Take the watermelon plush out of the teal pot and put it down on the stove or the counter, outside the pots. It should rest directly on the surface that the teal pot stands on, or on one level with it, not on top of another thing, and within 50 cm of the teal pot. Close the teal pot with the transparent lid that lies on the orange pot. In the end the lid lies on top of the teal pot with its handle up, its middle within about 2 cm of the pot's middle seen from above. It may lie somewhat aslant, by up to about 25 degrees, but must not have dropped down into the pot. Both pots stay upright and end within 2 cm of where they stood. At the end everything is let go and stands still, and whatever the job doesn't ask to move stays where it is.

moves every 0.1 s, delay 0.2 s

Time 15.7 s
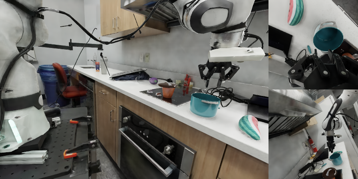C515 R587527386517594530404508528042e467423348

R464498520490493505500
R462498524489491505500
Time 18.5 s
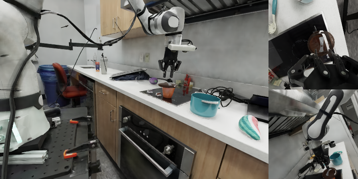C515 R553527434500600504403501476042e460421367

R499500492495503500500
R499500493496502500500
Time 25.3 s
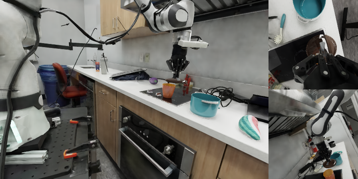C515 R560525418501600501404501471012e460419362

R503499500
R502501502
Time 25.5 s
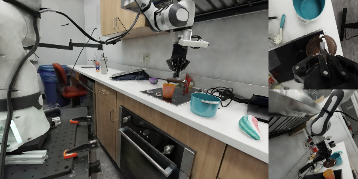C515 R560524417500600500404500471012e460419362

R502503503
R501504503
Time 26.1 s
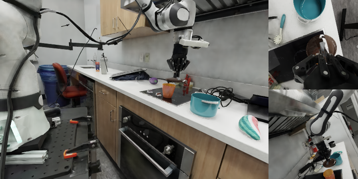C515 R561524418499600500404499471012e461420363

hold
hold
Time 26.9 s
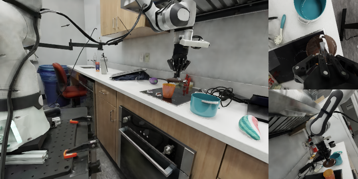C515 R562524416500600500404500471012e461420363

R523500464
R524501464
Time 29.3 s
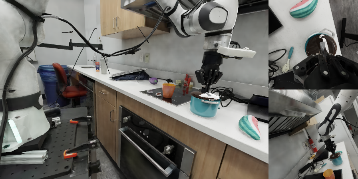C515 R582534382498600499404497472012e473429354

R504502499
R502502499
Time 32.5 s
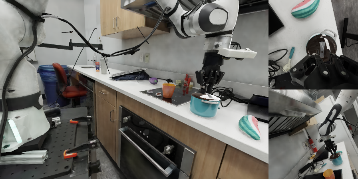C515 R583534382500600500404500471033e473429354

R494475498500500500540
R490465497500500501540
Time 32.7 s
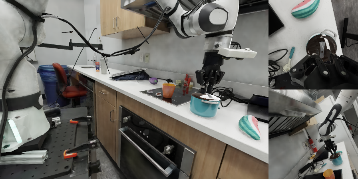C515 R583534382500600500404500471033e473429354

R479462495500500501540
R469463494500500502540
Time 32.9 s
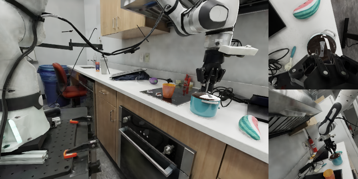C515 R583530382501600500404502471045e471427353

R472475495500500503534
R477486497500500503525
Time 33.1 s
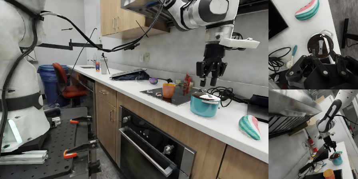C515 R582524381502600500404502471064e468424353

R485495499500500503516
R490501500501501503507
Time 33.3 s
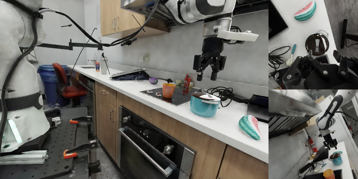C515 R578520380503600499404502471082e465421352

R493502500501501503500
R495501501501501503500
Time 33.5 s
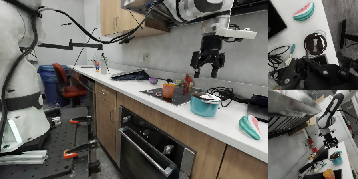C515 R577520380502600499405502470089e464420352

R496499501
R498498502
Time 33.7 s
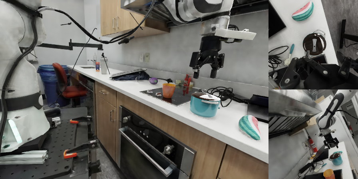C515 R577521380501600499404501471089e464420352

R499498502
R501498501
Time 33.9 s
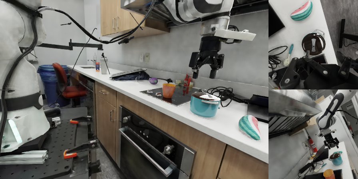C515 R576521380500600499404500471089e464420352

R502498501
R502498501
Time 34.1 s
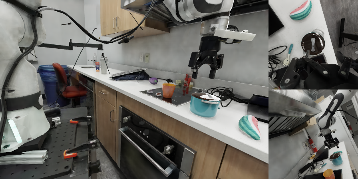C515 R575521380500600500404499471089e464420352

R502499500
hold
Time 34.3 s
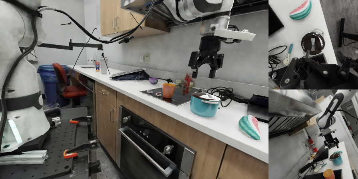C515 R575520380499600500404499471089e464420352

hold
R501502500
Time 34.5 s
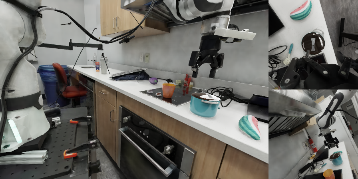C515 R575520380499600500404499471089e464420352

R501502500
R501502500
R501502500
R501502500
R501502500
R501501500
R501501500
hold
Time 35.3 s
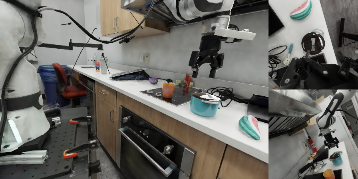C515 R575520380499600500404499471089e464420352

hold
hold
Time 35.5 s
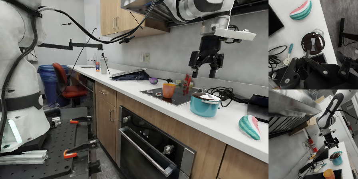C515 R575520380499600500404499471089e464420352

hold
hold
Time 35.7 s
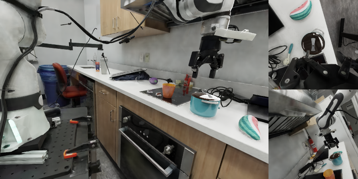C515 R575520380499600500404499471089e464420352

hold
hold
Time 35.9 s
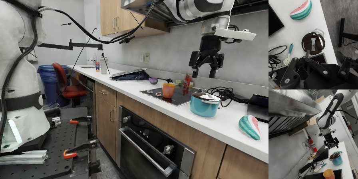C515 R576520380499600500404499471089e464420352

hold
hold
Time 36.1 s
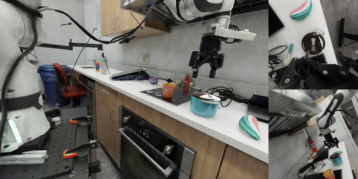C515 R576520380499600500404499471089e464420352

hold
hold
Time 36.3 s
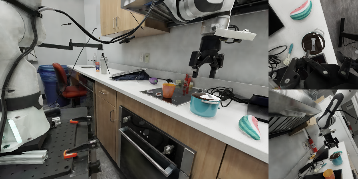C515 R576520380499600500404499471089e464420352

hold
hold
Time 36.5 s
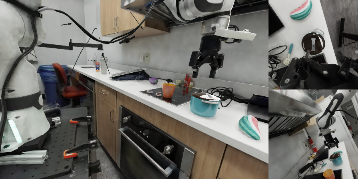C515 R576520380499600500404499471089e464420352

done
